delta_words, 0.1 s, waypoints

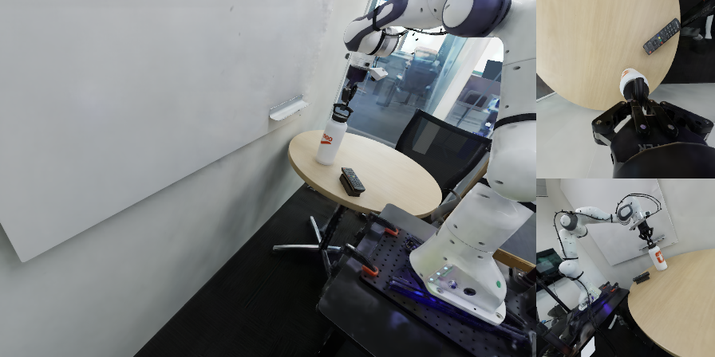R 389 305 1093, -1 100 1, -54 0 -84, 17. Camera 581, 11 55 83, 98 -19 0

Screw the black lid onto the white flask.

R left 1 down 9 near 1 cw 28 close 17
